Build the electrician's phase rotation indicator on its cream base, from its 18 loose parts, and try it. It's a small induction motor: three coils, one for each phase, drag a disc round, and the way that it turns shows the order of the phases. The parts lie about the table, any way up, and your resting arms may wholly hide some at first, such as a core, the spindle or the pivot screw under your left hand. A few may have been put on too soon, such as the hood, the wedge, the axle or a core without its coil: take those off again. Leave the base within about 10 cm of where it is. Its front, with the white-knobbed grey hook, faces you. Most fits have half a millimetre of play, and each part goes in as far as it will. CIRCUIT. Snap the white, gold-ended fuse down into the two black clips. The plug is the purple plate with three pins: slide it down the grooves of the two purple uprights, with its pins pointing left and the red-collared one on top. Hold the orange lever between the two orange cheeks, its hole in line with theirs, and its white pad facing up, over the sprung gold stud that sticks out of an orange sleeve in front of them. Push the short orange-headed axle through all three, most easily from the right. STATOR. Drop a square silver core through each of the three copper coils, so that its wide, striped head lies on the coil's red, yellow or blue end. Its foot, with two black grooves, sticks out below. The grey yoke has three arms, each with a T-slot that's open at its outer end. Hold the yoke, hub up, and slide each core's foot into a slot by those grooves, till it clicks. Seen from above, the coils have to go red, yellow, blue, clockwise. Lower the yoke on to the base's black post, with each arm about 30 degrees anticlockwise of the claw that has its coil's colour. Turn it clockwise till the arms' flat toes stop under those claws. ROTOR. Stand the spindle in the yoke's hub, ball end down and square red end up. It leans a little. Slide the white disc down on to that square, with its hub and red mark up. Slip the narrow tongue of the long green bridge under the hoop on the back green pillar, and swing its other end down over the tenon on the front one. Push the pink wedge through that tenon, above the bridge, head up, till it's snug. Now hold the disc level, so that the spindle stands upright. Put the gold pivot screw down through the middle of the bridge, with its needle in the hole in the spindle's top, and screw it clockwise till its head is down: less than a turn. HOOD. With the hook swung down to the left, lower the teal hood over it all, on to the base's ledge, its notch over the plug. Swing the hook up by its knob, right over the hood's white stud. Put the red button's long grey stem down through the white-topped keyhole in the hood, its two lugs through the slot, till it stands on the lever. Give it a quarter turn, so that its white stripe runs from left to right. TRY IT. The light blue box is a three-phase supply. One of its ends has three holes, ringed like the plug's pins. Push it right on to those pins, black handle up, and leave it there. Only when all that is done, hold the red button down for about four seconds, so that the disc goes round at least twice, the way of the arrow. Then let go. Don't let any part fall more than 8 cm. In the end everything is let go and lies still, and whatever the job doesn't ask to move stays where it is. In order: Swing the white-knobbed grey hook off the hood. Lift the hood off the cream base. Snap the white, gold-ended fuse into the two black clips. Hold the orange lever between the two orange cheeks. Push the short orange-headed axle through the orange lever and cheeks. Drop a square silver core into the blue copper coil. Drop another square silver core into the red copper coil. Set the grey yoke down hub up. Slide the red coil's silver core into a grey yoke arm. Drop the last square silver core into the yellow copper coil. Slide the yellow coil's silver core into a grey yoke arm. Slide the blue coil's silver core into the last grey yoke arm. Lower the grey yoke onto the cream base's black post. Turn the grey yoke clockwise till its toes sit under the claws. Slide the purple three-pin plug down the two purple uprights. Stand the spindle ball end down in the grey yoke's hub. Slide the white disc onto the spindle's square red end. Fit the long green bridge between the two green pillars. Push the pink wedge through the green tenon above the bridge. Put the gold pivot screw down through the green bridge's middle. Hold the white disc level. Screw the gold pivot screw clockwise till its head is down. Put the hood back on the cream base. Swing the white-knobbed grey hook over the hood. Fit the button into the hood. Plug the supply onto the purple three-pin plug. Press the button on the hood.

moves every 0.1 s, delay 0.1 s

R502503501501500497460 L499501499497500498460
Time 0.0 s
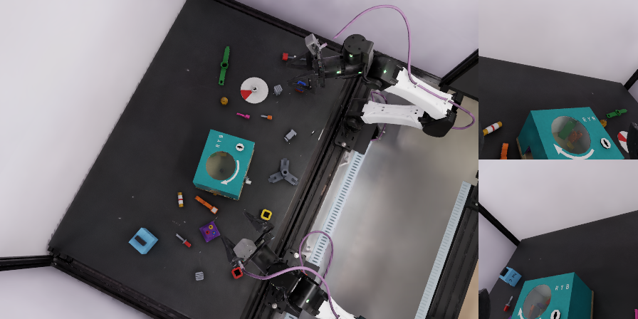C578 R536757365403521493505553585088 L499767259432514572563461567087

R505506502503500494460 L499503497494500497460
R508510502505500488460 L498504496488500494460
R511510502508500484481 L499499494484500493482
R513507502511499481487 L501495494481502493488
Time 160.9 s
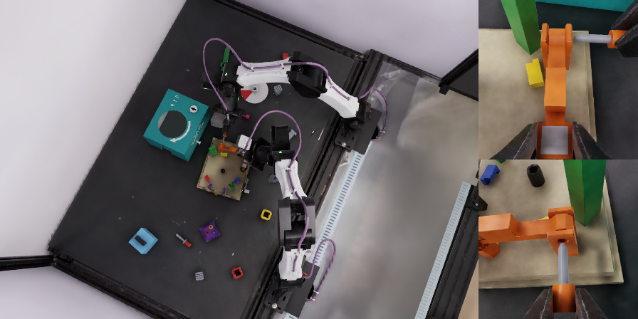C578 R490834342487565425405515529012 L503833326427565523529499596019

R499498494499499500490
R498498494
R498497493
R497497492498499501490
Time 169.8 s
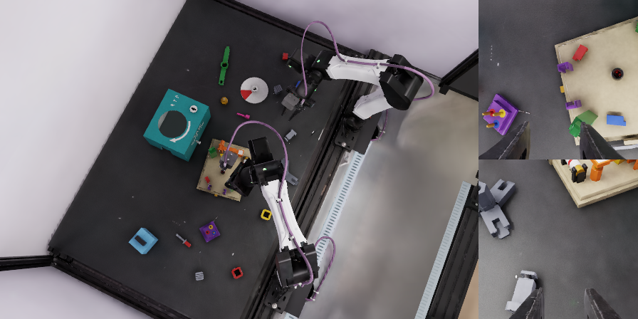C578 R544821353451562438422500562023 L494805293443582499549535580029

R532537501517513483500 L494509455479511488500
R528535502517513484500 L492508449478512487500
R522535508516515484500 L493508446478514485500
R516537516516515484500 L497509453481513486500
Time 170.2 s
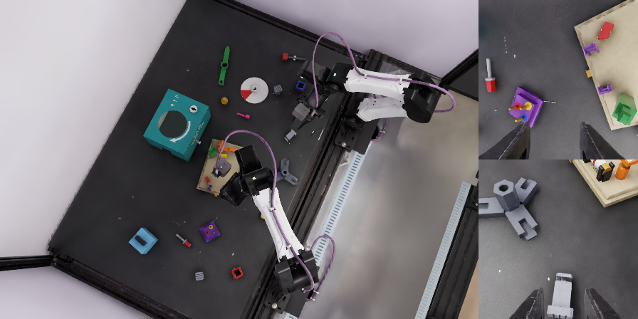C578 R552823344450563441423499564023 L490806283451587493559539571029

R510541523516514484500 L496508452482514485500
R504545530516514485500 L497509451483516483500
R503545532516513486500 L498510456484514484500
R503539531517511487500 L497509452485515483500
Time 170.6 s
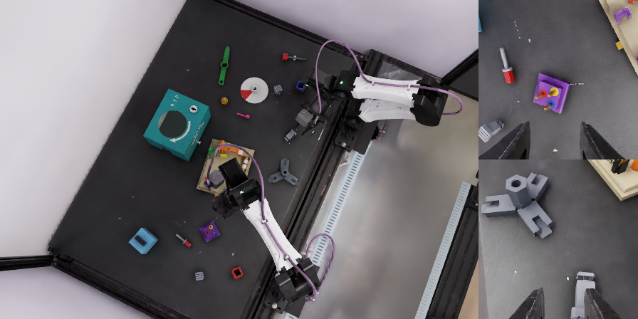C578 R554826342451565441425503566023 L485806272460591489569538561029

R501532531517510489500 L499509452487517481500
R501529532517510490500 L501510455488516482500
R502529531517510489500 L500509451490516482500
R503529531517510488500 L501509453491518481500
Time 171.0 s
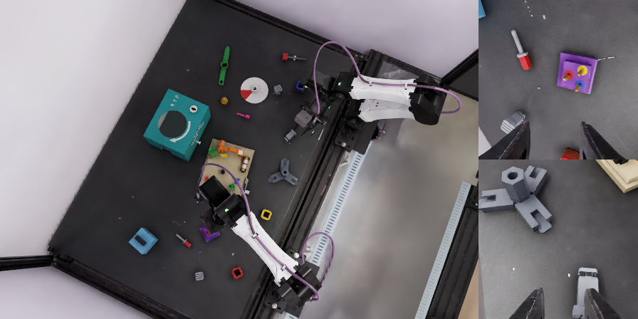C578 R554828342451565442425502566023 L481806261469594487579533552029

R504528529516510489500 L502509455492518481500
R504524527516509490500 L501509452494518481500
R503520524515508492500 L502509454496520481500
R502515521513506494500 L501508454498520481500
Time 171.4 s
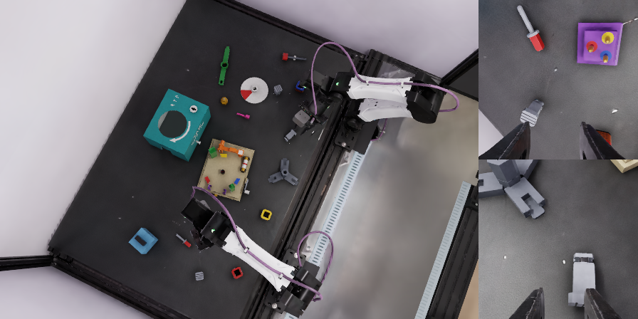C578 R554831344453570446427504568023 L476806249478597488587525543029

R502512518511505495500 L501508453500520482500
R502510515509504496500 L500509455501520483500
R502508511508503497500 L499509458503520484500
R502506508506501497500 L498514461504520485500
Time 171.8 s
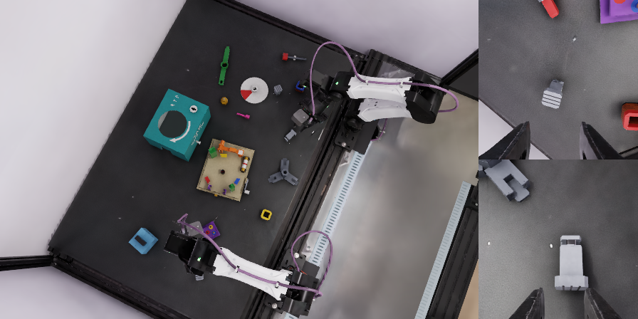C578 R555834348453575453430501572023 L471807232487599491594516532029

R501504505504501498500 L496519463505519485500
R501502502 L500519476504516487500
L503522487504513489500
L504522497504512492500
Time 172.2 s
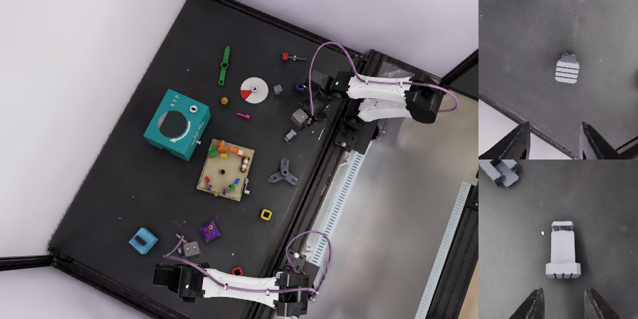C578 R555835350454578457431500573023 L469810222494600494597507523029

R500498498 L505528500503508493500
R500498498 L508535500502505492500
R500498499 L511537500501503491500
R500498499 L510530500502502491500
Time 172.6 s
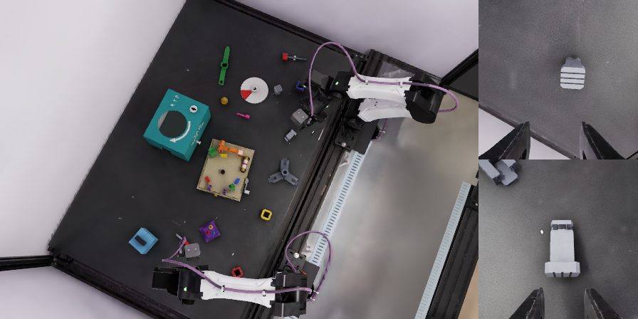C578 R555835350454578457431500573023 L468816221494600496599507515029

R500498499 L509526500502502493500
R500498498 L510524500501501493500
L512526500501501492500
L513524500501501492500
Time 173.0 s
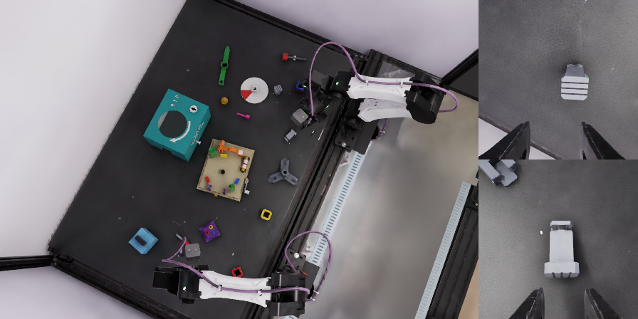C578 R555835350454578457431499573023 L467819222493600497599508515029

L512524500501501492500
L513525500501501491500
L513523500501501491500
L514520500501501491500
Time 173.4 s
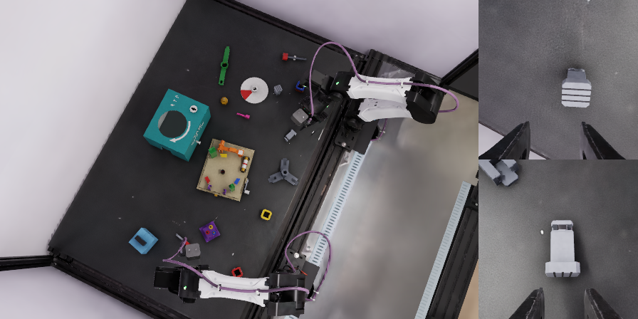C578 R555835350454578457431500573023 L467822222492600497599508515029

L515517499501501491500
L515516499501501491500
L516516499501501491500
L516516499501501491500
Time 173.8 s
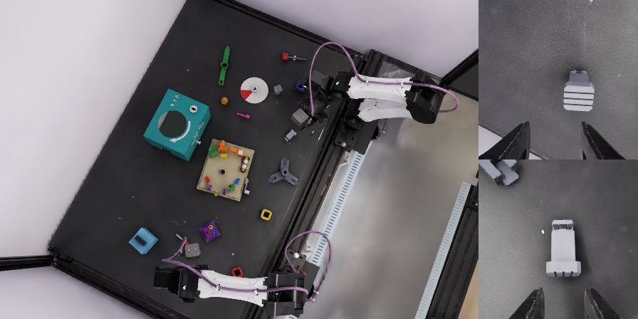C578 R555835350454578457431500573023 L467823222492600497599508514029

L515514499501500491500
L510508500500500494500
L505502501500500497500
L504500500
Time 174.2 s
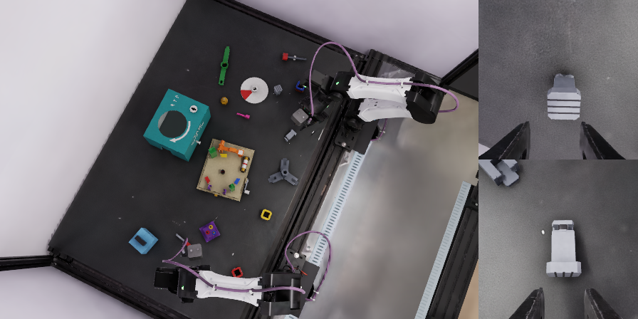C578 R555835350454578457431500573023 L469826221498600498599502514029

L504499500
L503499500
L502499500
hold
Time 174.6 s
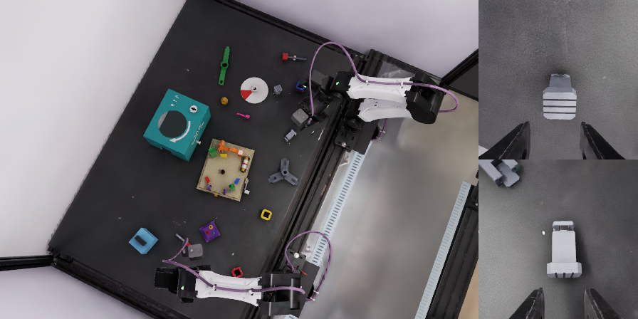C578 R555835350454577456431500573023 L470826221499600498599501514029

hold
hold
hold
hold
R497506499501500500516 L499506500501500500510
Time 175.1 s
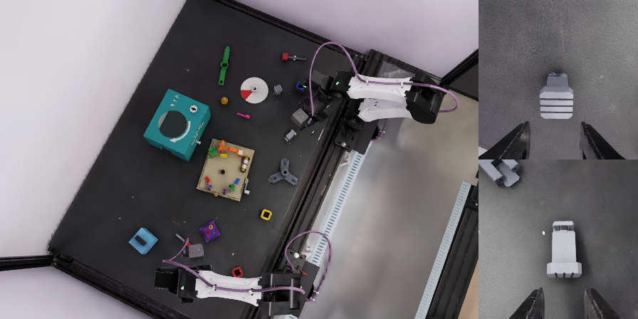C578 R555835350454577456431500573023 L470826221500600498599500514029

R495512497503500499516 L499513500502500500510
R495512498503500499511 L499513500501500500507
R495516499503501499500 L498517499
R496519503504503498500 L495516499501499501500
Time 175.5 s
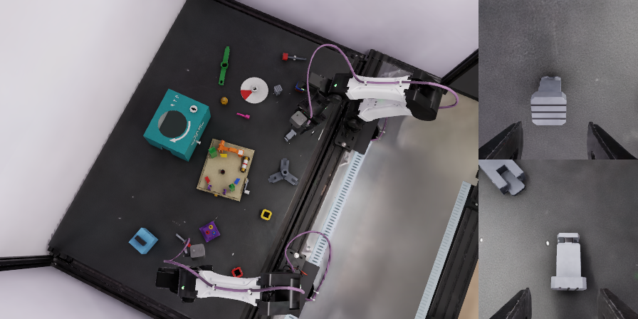C578 R554835347455577455429500571038 L472829222502600498599498514038

R498521502504503498500 L495516499
R499520503505503498500 L494513499
R499518503505503499500 L494512499
R498517503504503499500 L494511499
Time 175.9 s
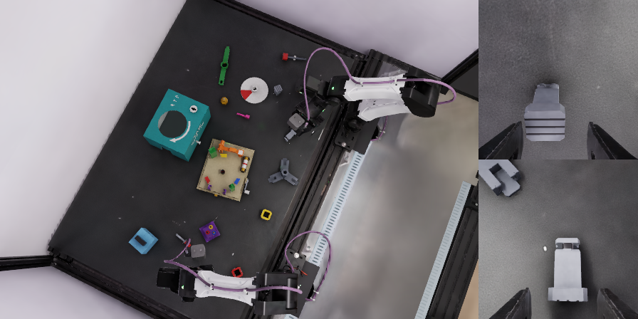C578 R552838346455577455430500571038 L472833221502600499599498514038

R498518502504503499500 L494513499
R498519502504503498500 L495513499
R499517503504503499500 L494511499
R500514505504503499500 L495508499
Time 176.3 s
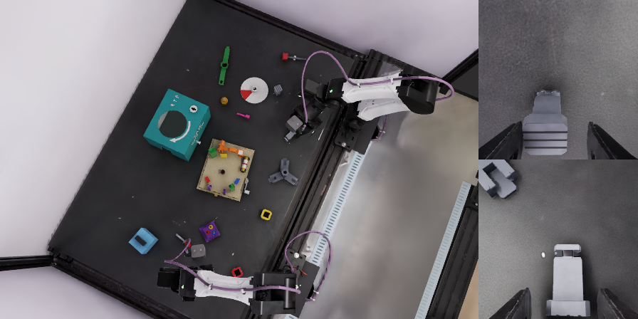C578 R551840345455577455430500571038 L472835221502600499599498514038

R501512506504503499500 L494505499
R503511506504502499500 L495504499
R504511505504502498500 L496503499
R504511505504502498500 L496503499
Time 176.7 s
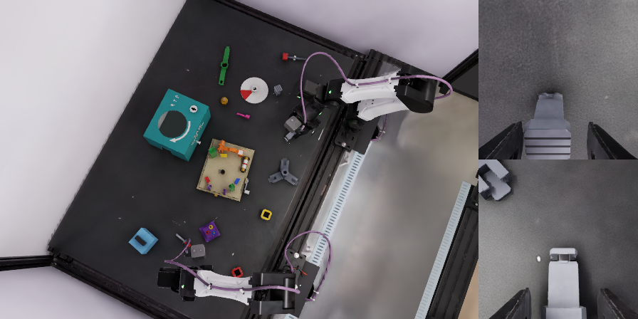C578 R550841345454577456431500572038 L471836221502600499599499514038

R504510504503501498500 L497503499
R502507503 L498503500
R501503502
hold
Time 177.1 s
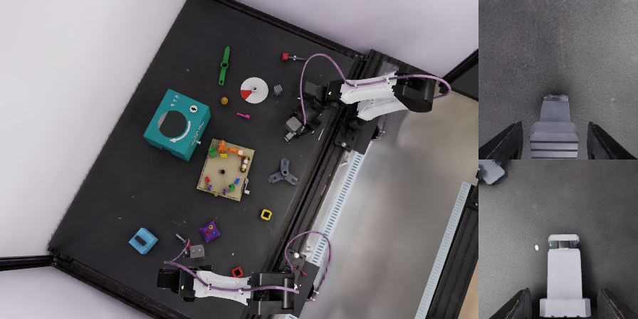C578 R551843346456579459431500573038 L470837221501600499599499515038

hold
R500499500500500501462 L500499500501500500462
R500499500500500501462 L501499500501500500462
R500499500500500501477 L501499500500500500477
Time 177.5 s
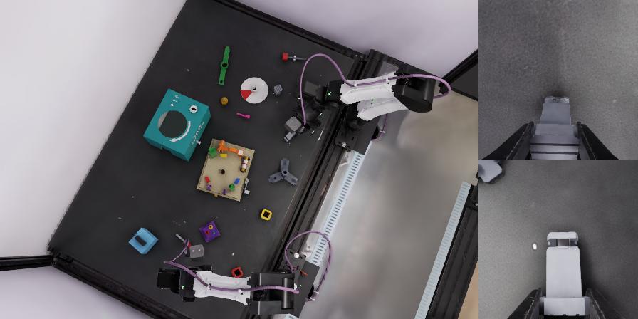C578 R551843347455580459432499573025 L470837221500600500599500515024

R500499500500500501476 L501499500500500500477
R500499500500500500476 L501499500500500500477
hold
hold
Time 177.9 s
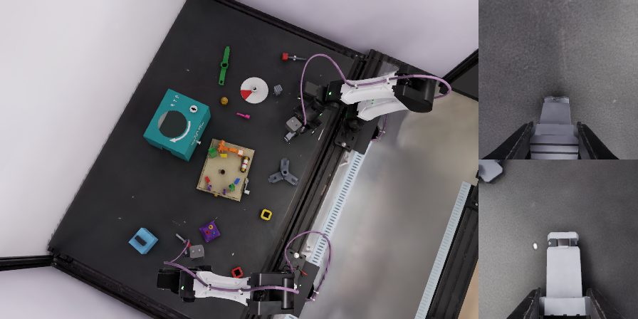C578 R551843346455579459432499573025 L470837221500600500599500515024

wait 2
R500490500 L501490500
R500482500 L501481500
R499470500 L501473500500499500490
R497461501 L499464500500498501490
R498464501501500499490 L501461501500496503490
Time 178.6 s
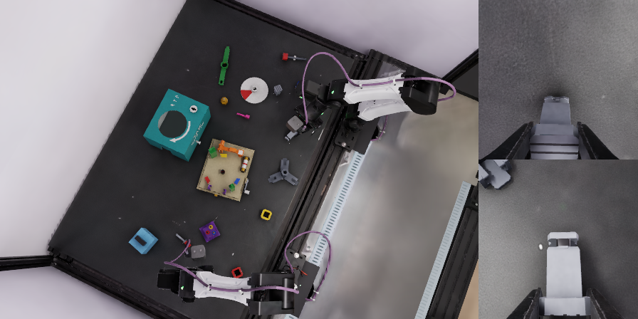C578 R551839346454579459432498573025 L472835221503600500599497515024

R502472500502500496490 L508464502500494504490
R506481503504501492490 L525472503500490503490
R506485506506501490490 L537479504500487502490
R504486507507501491490 L542487504500486500490
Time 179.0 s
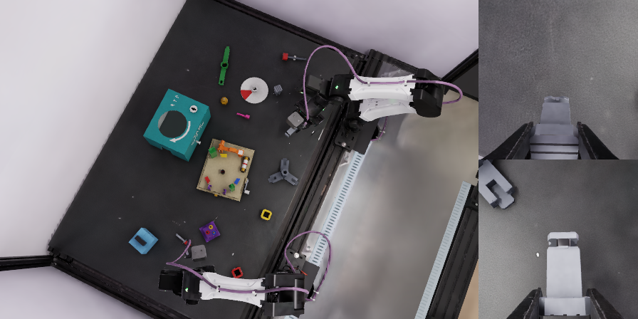C578 R551830348456581462432497573025 L476826221499600500598501521024

R505488512509501490490 L545492505500486499490
R506492515511501488490 L544495505500485499490
R507492518513501487490 L546497505500484499490
R507493523516500486490 L545497505500485500490
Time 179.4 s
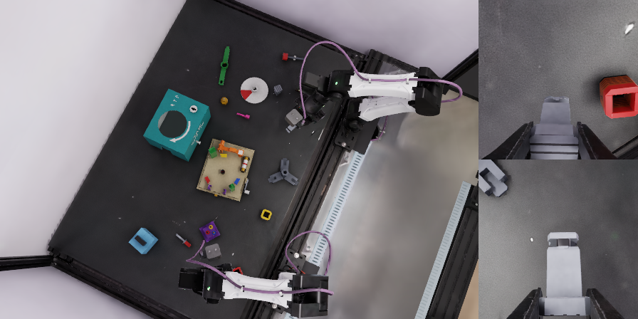C578 R552827352462588471433496575025 L490825222499600500595500532024

R509494526519499484490 L542498505500486500490
R509495528521498482490 L530504504500490500490
R510496528522497481490 L519510502500492499490
R511497529523496480490 L508509501500495499490
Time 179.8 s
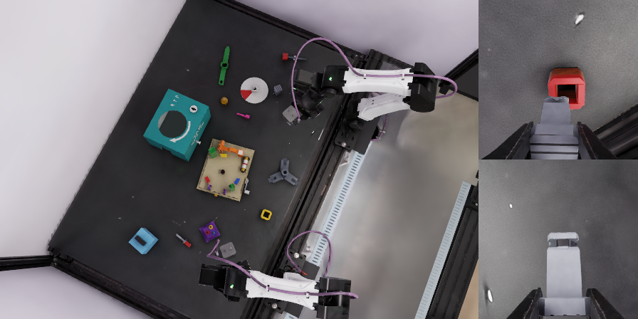C578 R553826359476596487432493573025 L501826223499600500592501540024

R511497529523496480490 L501505502500496500490
R511496530523495480490 L496500502501497501490
R511496530523494480490 L496498502
R511495530524493480490 L496498502
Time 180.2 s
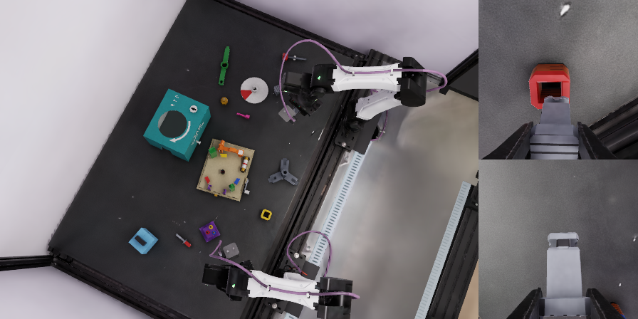C578 R554826365491600502429492570025 L503828223501600500591499541024

R511495530524492480490 L496498503
R511494531524492480490 L496498502
R511493532523491480490 L496499502
R511492533523491480490 L496499501
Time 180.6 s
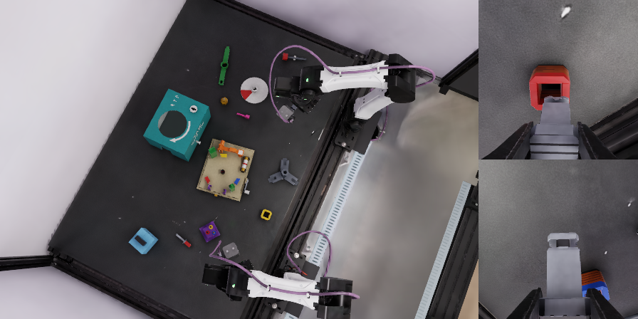C578 R556827373508597524423491563025 L503828223501600500590499543024

R510491533524490479490 L497498501
R510490534523489479490 L497499501
R510489535523488479490 L498498501
R510488536522488480490 L498498500
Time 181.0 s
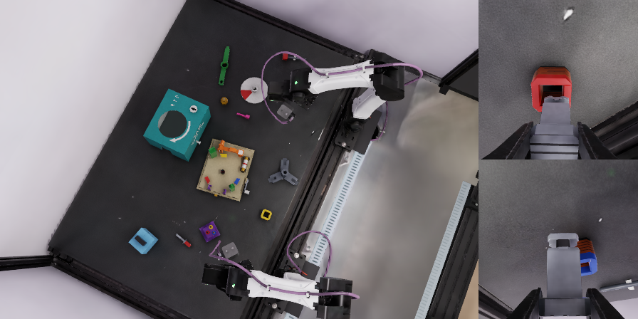C578 R558827381521588542417493556025 L502828223501600501590499543024

R509487534520489481490 L498498500
R507488528517491484490 L498498500
R507489525514492486490 L498498500
R507490523512493488490
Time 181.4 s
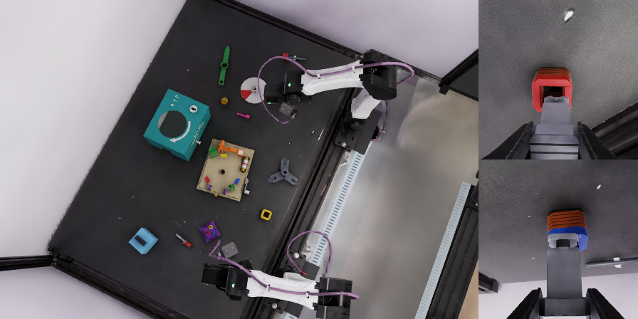C578 R559827387526579555412496548025 L502828224500600501590499543024

R507491522511494489490
R507496518509496490490
R506500515508497491490
R506504512506497492490
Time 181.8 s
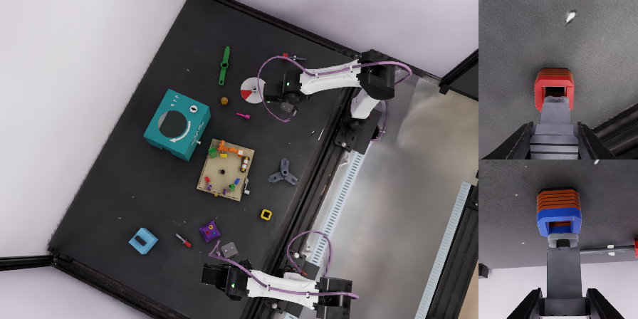C578 R559826390527576560411497545025 L502828224500600501590500543024

R507505511506498493490
R508503510505498493490
R507500509505498493490
R507498509505498494490
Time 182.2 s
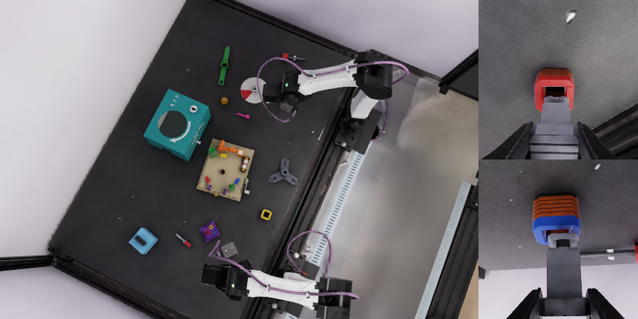C578 R559828391527575560410497544025 L502828224500600501590500543024

R508497508505498493490
R508497508505498493490
R509496508505499493490
R508497507504499493490
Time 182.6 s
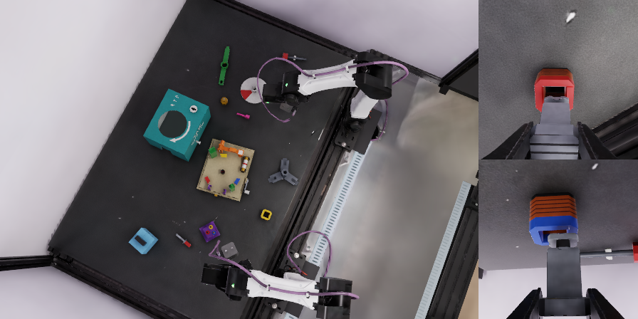C578 R559828392527574561410497544025 L502828224500600501590500543024

R507497505503499495490
R506498502501499496490
R505498500
R503498499
